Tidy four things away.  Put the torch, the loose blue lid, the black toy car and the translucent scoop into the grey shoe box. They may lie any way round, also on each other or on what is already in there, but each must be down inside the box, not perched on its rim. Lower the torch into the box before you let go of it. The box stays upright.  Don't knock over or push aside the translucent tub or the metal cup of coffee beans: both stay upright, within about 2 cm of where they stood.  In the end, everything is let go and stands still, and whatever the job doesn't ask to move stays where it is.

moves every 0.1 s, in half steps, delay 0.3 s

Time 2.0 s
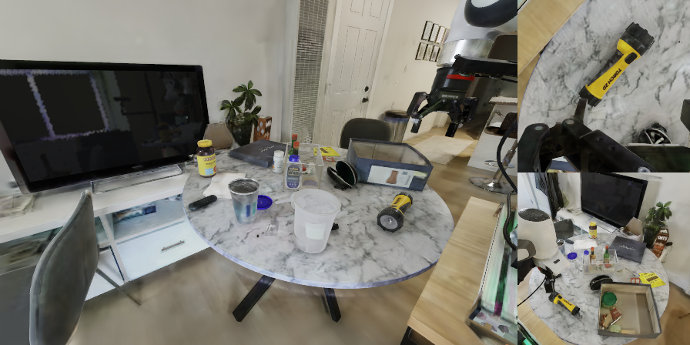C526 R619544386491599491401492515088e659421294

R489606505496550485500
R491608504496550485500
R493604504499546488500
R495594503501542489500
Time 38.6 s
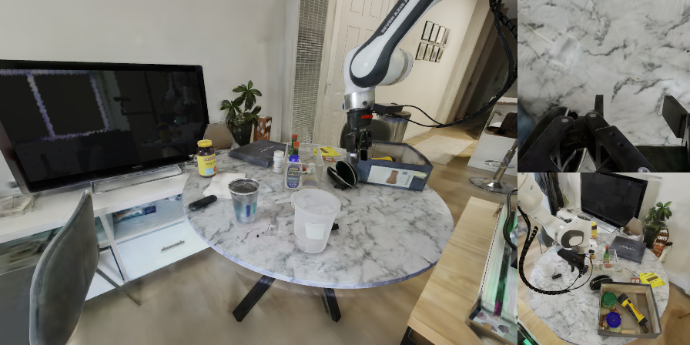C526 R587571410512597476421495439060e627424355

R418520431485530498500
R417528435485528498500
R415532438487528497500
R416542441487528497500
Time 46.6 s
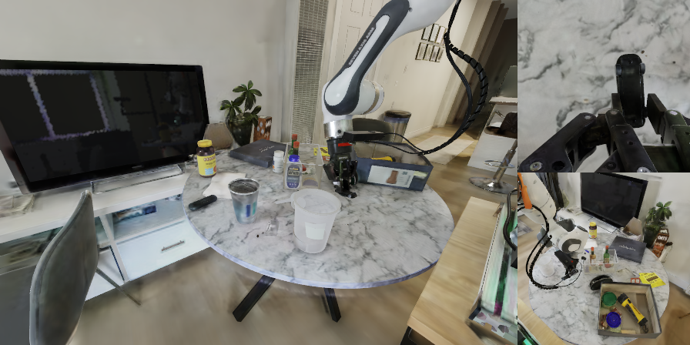C526 R573590397511592462411492454030e615436367

R587440547499480496490
R585440548499480496490
R583440548497480497490
R583440548497480495490
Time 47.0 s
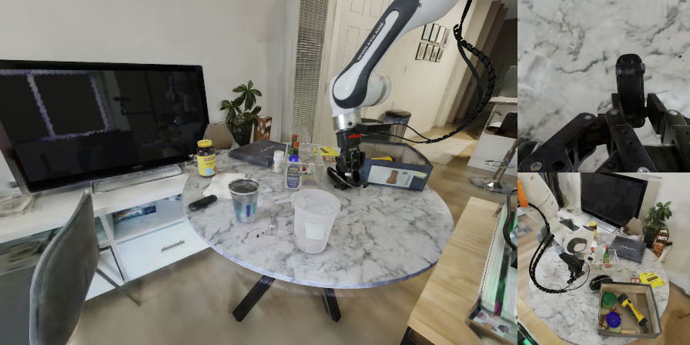C526 R585585406516592464416493446030e619433367

R582442551497480495490
R582442551497480495490
R582442551497480495490
R582442551497480497490
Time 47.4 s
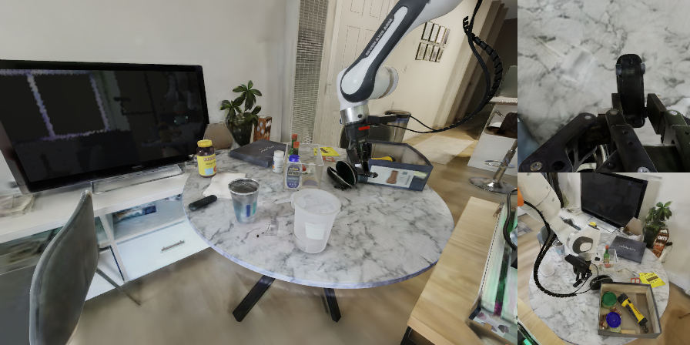C526 R596581415521592467422495437030e623432366

R582444551497480497490
R584446550497480497490
R586452550497480495490
R586454550497480495490
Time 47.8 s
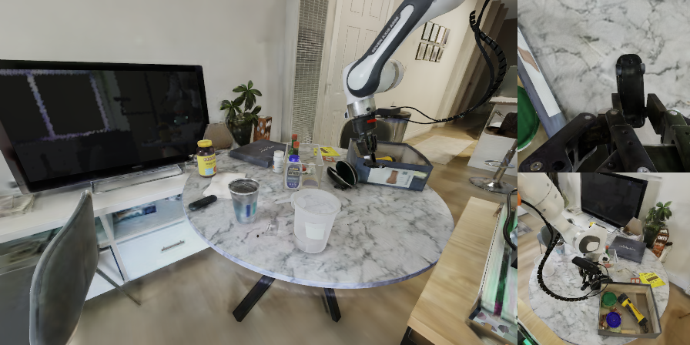C526 R607576424525592470429496429030e626431367

R585462548497480495490
R585466548497480497490
R587476547497480497490
R588484549497480497490
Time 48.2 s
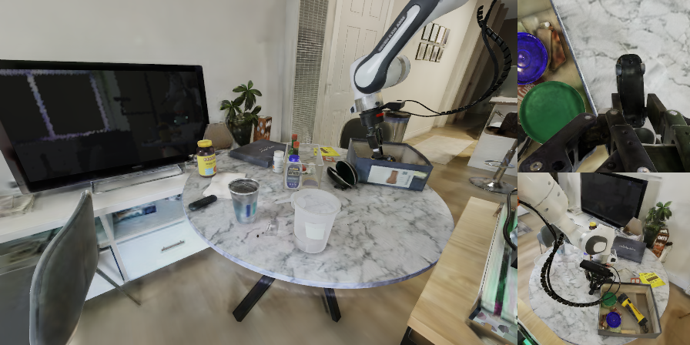C526 R618573433529592474437498422030e629431367

R588496551499480496490
R585508554499482498490
R582522553499482498490
R582530553499484498490
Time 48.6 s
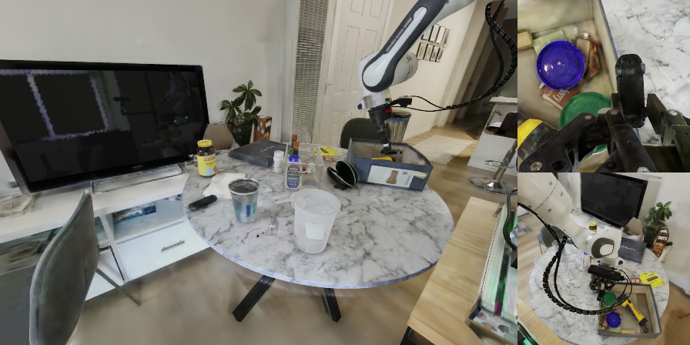C526 R631570441533592477446498416030e631431369

R580538551499484498490
R577544550499486498490
R572554545499486498490
R567562542499488498490
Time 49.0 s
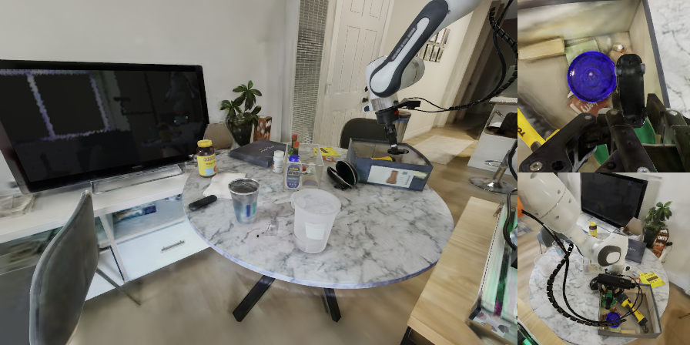C526 R642574448535592481454499411030e633434373

R546544531499492498490
R534546526499494498490
R525544522
R522544519500496500490
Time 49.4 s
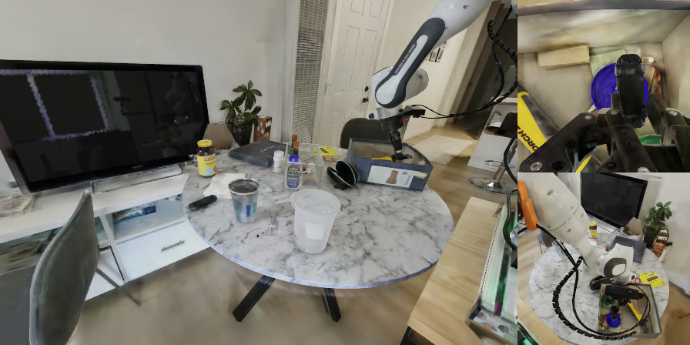C526 R652582454537591483460500408030e635439379

R521530515
R518528512e492522519
R515522510e491520515
R511520510
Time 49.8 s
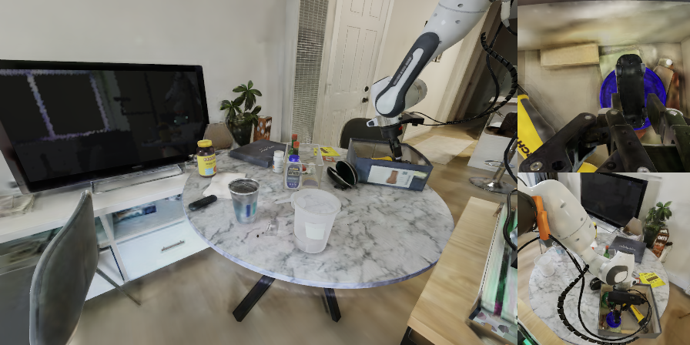C526 R655590456537591484462500407030e635444384

R506516507
R503514505
R503512505
R503512505
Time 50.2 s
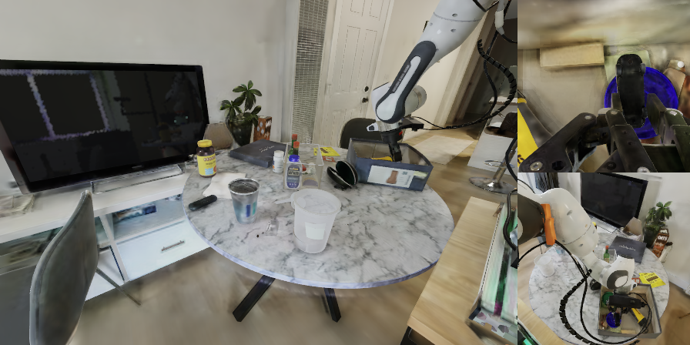C526 R657595456537591485463500407030e635447386

R503508505
R503502505
R503498505
R503496505501504498518
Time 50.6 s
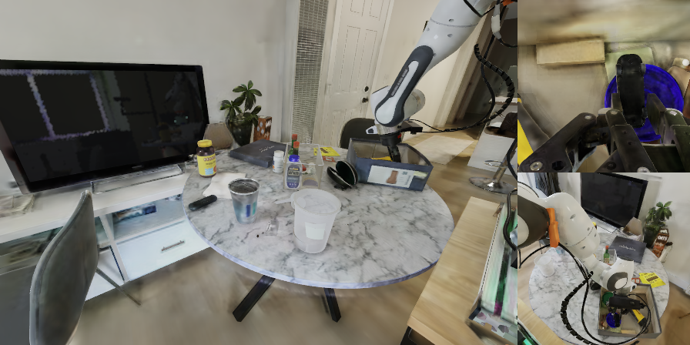C526 R656598456537591485464499407030e634449388

R503496505501504498518
R503496503500504500518
R501498502500504500511
hold
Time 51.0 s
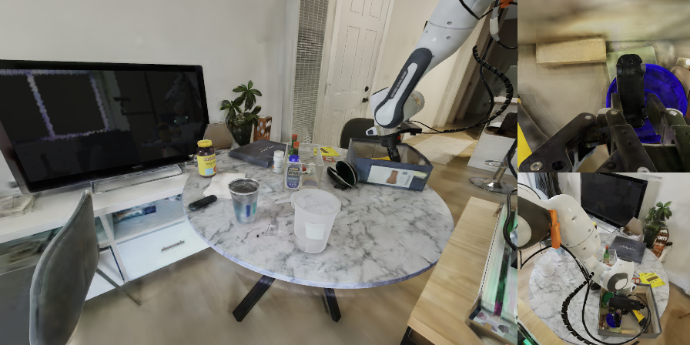C526 R657599457538591485464500407033e634450388

hold
hold
hold
hold
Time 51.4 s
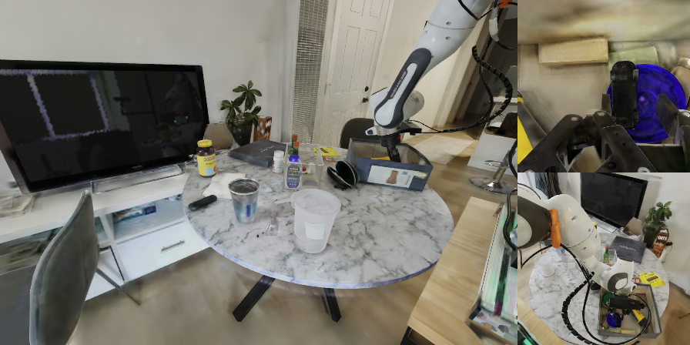C526 R657599457538591485464500407048e634450388

hold
hold
hold
hold
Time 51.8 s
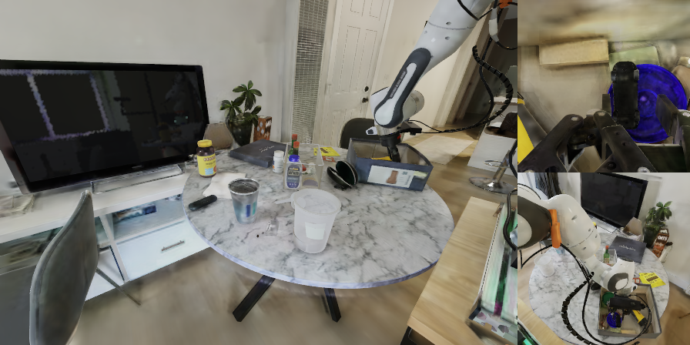C526 R657599457538591485463500407048e634450388

hold
R492474502
R481448505
R465420507500502500500
R449396503501506502500
R429382490501512504500
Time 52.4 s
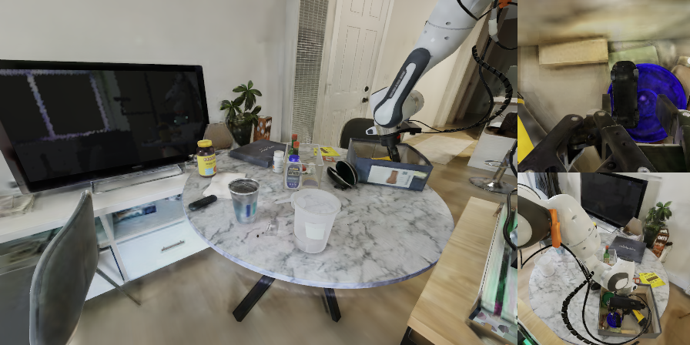C526 R657598458538591485462500407048e633450388

R413378475501518504500
R409396462502522506500
R411414453503526505500
R417438443503528505500
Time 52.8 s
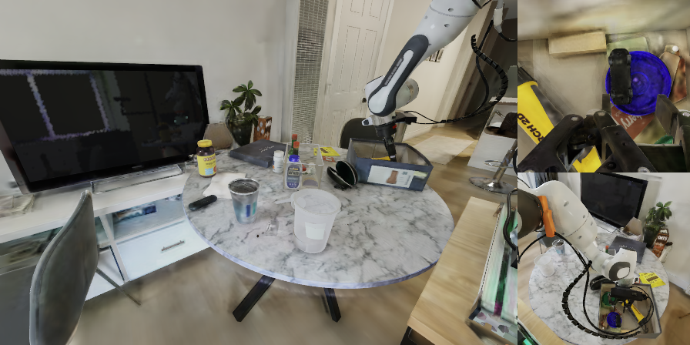C526 R650587460537591483460500409048e632445384

R423452436503530503500
R424464431503530503500
R421470430505530503500
R419474428505530503500
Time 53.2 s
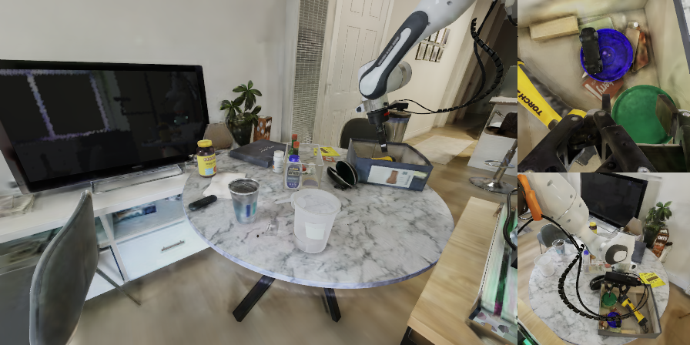C526 R636575456533592480450499414048e629439377

R419476428505530503500
R421480428505528503500
R423484429504528501500
R424488431504528501500
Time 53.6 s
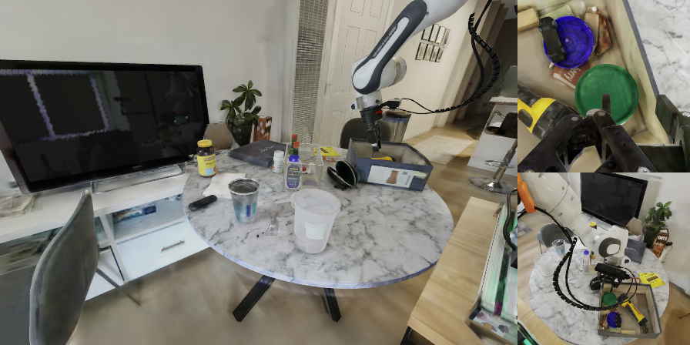C526 R623573449528593477439499421048e627436374

R424490431504528501500
R424492433504528501500
R425494435506526500500
R425496435507526502540
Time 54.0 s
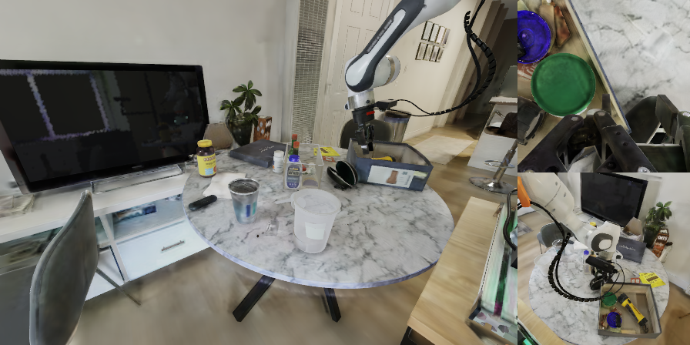C526 R610573441523594475429499429048e625434370

R425500437509526502540
R424502439509528502538
R425502443509528502528
R423502444509526502519
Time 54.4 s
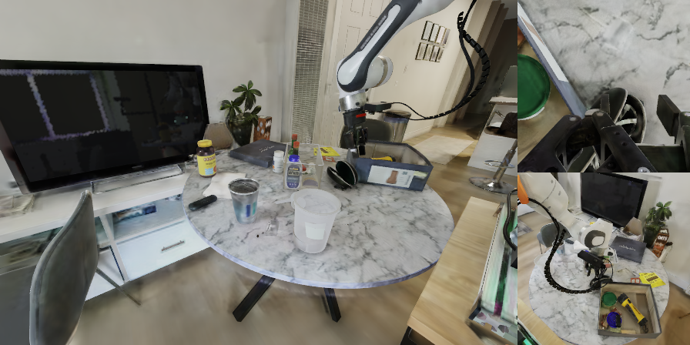C526 R597574432520594473422498438055e622434368

R424504446511526503510
R424506448511526503500
R424506448511528501500
R423506450509528502500
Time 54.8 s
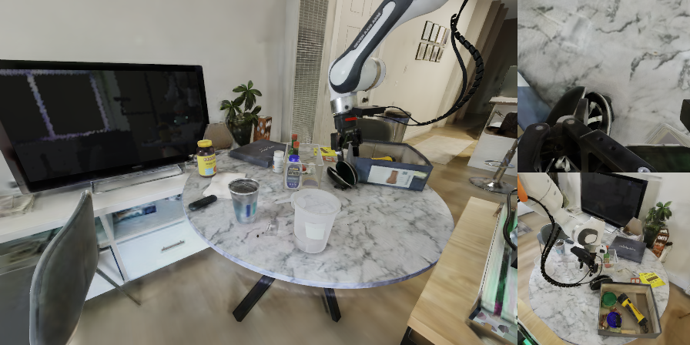C526 R584576425516595472415499447088e619433366

R421508453509528502500
R419512453509528502500
R420516455509528502500
R420520457508528500500
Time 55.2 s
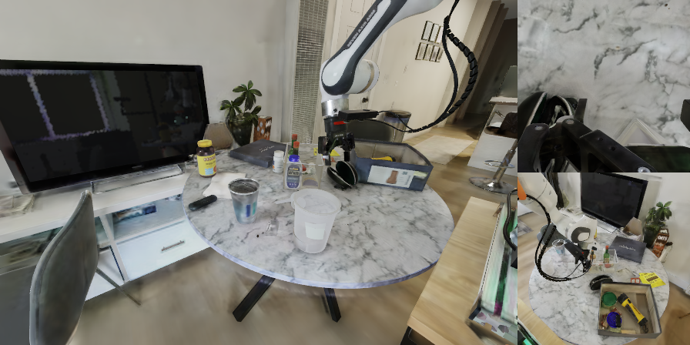C526 R571578417512595473409499458088e616433364

R419522459508528500500
R417526462508528500500
R414526465509528502500
R437520480506522500500
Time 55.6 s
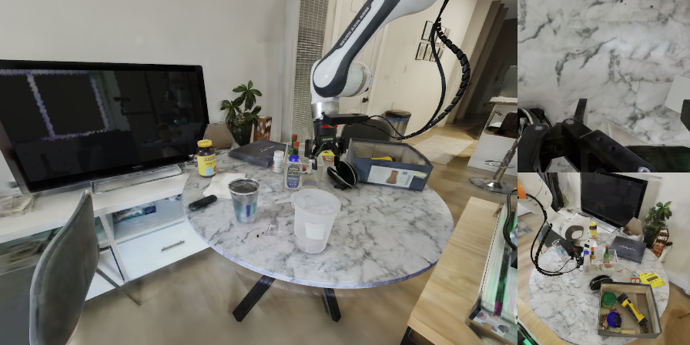C526 R559579410508596474405499469088e612434363

R442524482506520500500
R449524489506520500500
R449526489507520502500
R461520492506516500500
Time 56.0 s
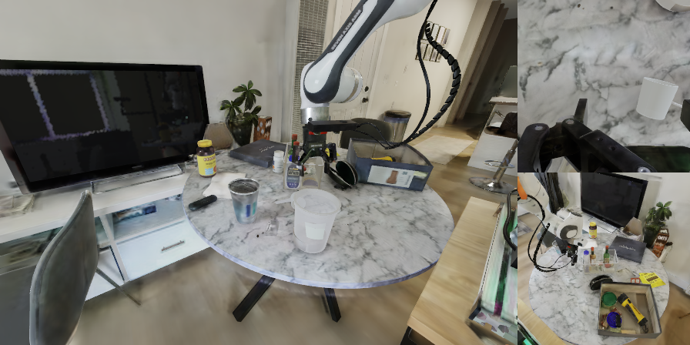C526 R548582404506597475402500479088e607436362

R467524492504516501500
R474524496504514501500
R477524500504514501500
R479524499504512501500
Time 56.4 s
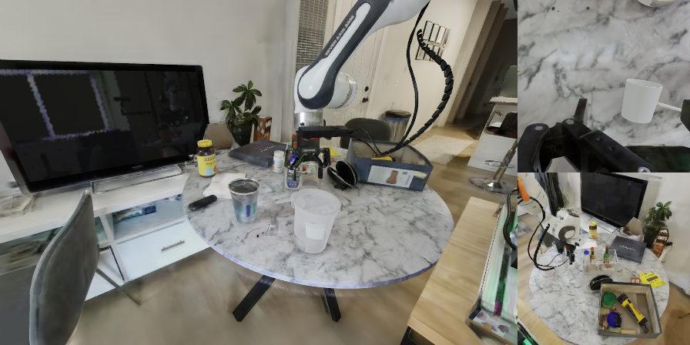C526 R542586402504597477401501486088e604439362

R481520499504512501500
R481518499505510503500
R481518499505510503500
R484516500504510501500
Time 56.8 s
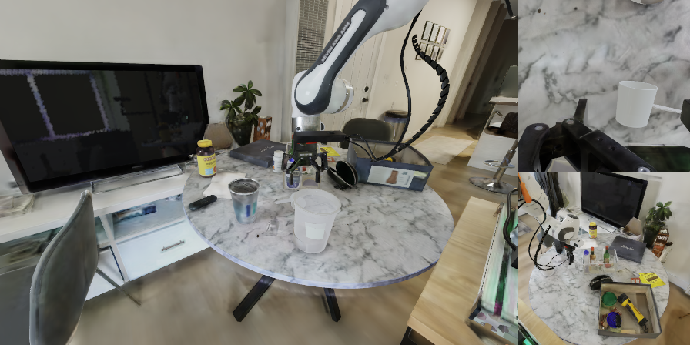C526 R540589401503597477401501490088e602441363

R485512500504508501500
R488508501504508501500
R490504503502506501500
R493502504502506501500
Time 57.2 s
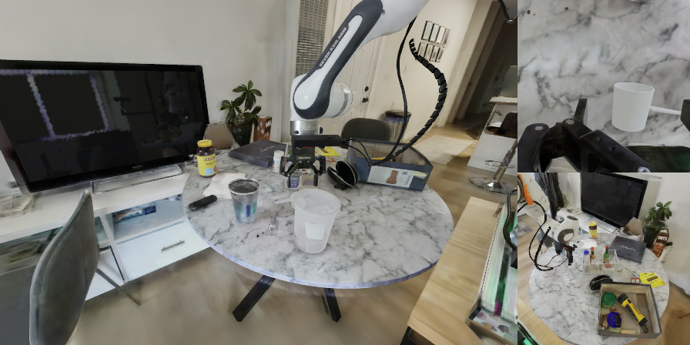C526 R538591400502597478400501493088e601442363

R495500503
R495500503
R497500503
hold
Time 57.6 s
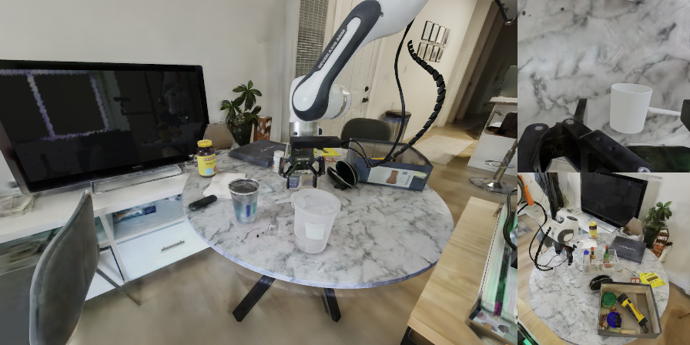C526 R537592400502597478400501494088e600443363

hold
hold
hold
hold
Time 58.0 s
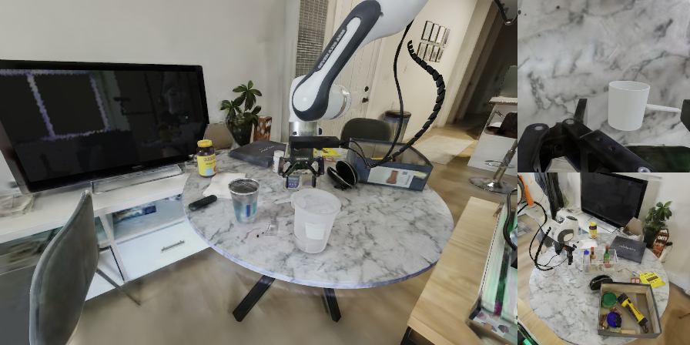C526 R537592400501598479400500496088e600443363

R504500501
R504500501
hold
hold
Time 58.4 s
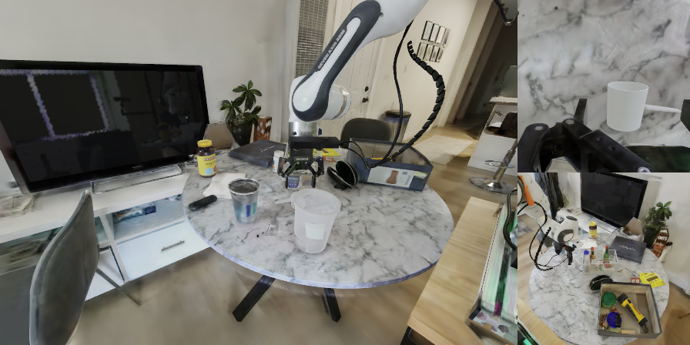C526 R536592400501598479400500496088e600443363

hold
hold
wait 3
R500524494
R499542488502504499500
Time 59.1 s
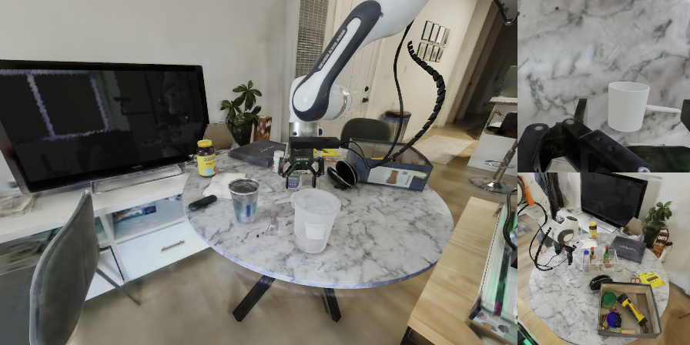C526 R537592400501598478400500496088e600443363

R498554486
R498558486
R494552487500506500500
R493544489500506500500
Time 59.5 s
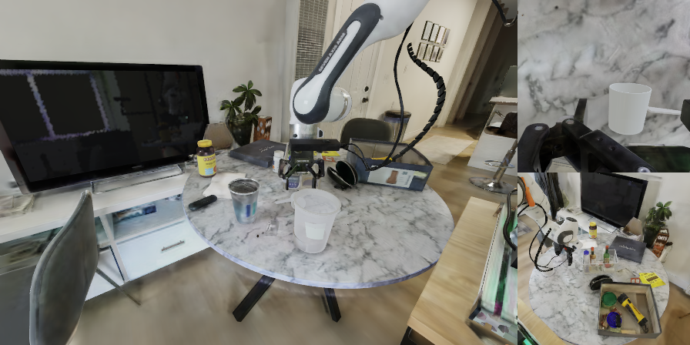C526 R537595400501598479400500496088e600444364

R492534492500506500500
R490526494
R488522495
R488522495
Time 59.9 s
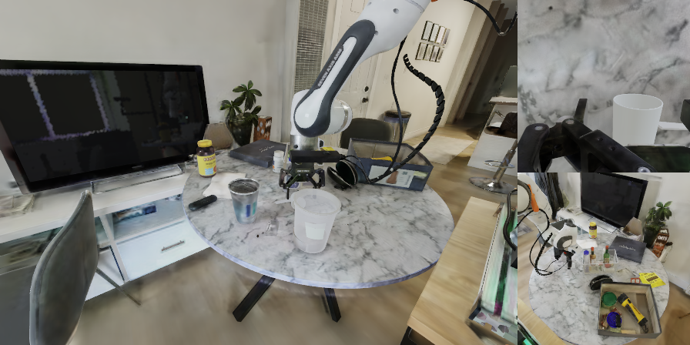C526 R538602398501598479400500497088e597448366

R488522495500506500500
R487518497500506500500
R487512499
R488508501
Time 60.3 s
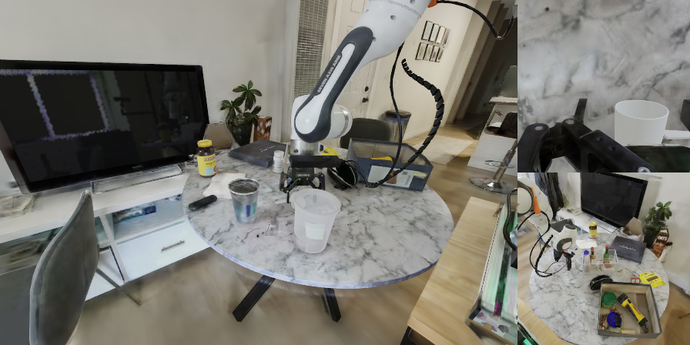C526 R538605397501598479400500498088e596450367

R488506501498504501460
R488508501498504501460
R488508501498504501460
R488508501498504501460
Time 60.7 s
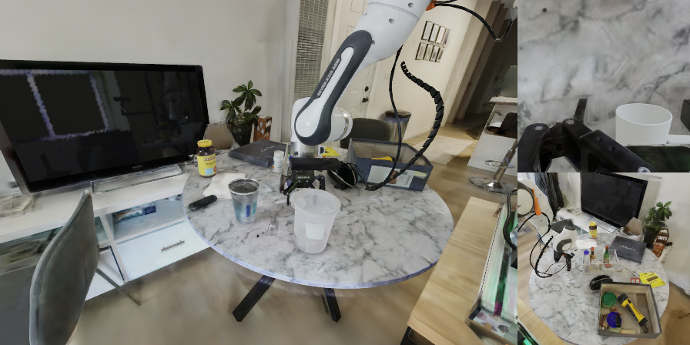C526 R538606396500598480400500499087e596450367

R490506501498504501460
R490504501498504501460
R489504499498504501460
R491504498498504501460
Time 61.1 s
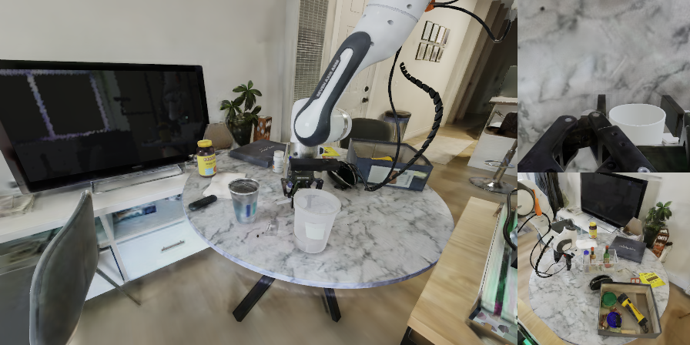C526 R538607396500598480400500499053e596451367

R491504498500502500460
R496504499
hold
hold
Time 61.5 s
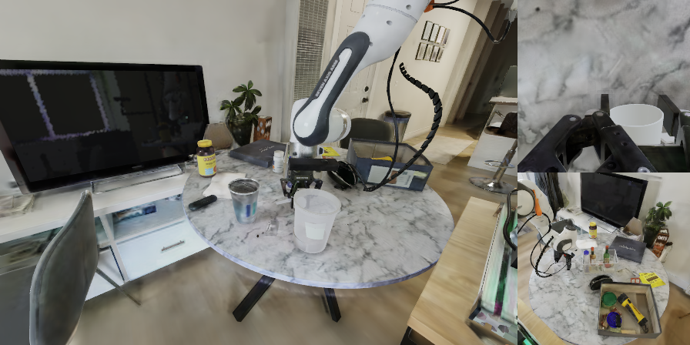C526 R537607396500598479400500500050e595451367

R502504501
R502504501
R504504501
R504504501
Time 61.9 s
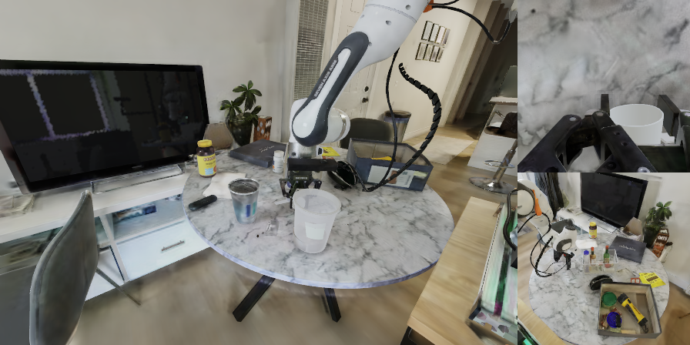C526 R536607396499598479400499501050e595451367

R504504501
R504504501
R504504501
R509458502
R515412502499498498490
R543376507499494498490
R570346506498492499490
R568366499498490501490
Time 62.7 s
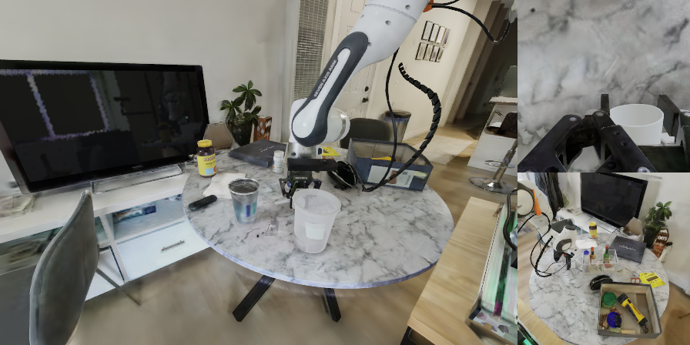C526 R536607397500598480400500501050e595450366

R583384494498488501490
R591404491500488500490
R599416490500486500490
R606418493500486500490
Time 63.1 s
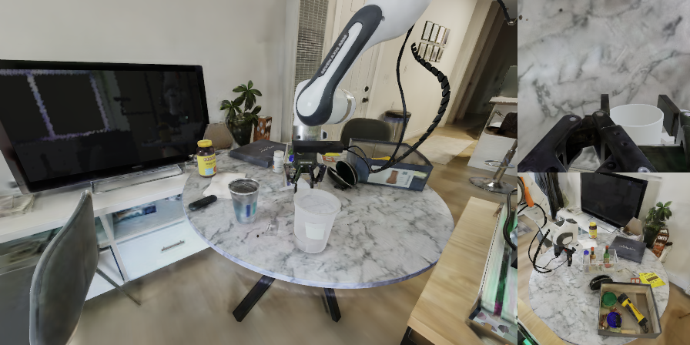C526 R540593400500598479400500500050e601442363

R609420496500486500490
R611420498500486500490
R614424501500484500490
R615428503500484500490
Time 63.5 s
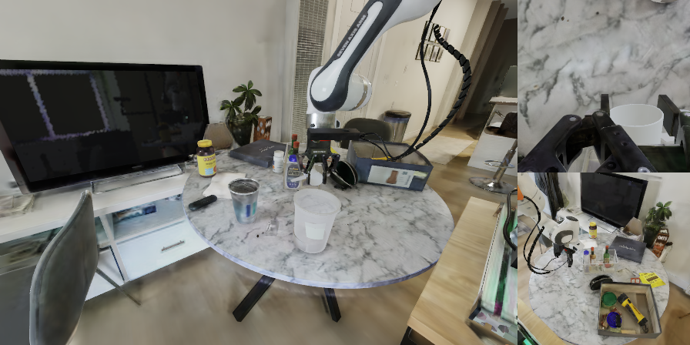C526 R551585401501598479400501498050e609434359

R614434507500484500490
R614438509500484500490
R613444513502484499490
R612448516502484499490
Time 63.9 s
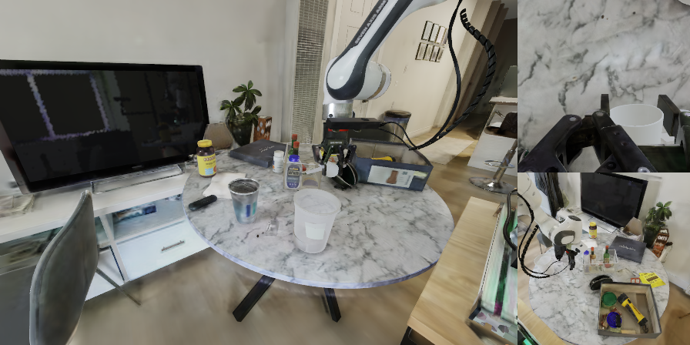C526 R565579404501598479400500495050e616428356

R610452518502484499490
R609456521500486500490
R608460523500486500490
R606462526500486500490
